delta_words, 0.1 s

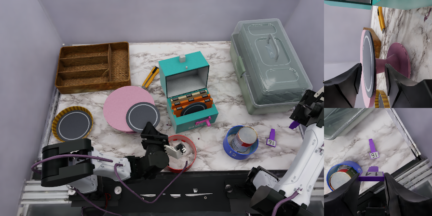R 462 695 345, 35 77 54, 84 -1 -54, 38. L -47 840 368, 23 19 95, 15 96 -23, 37. Camera 956, -1 88 48, 100 1 0

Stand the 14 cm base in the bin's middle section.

R right 0 close 38 L right 2 up 1 away 1 tipaway 0 open 1
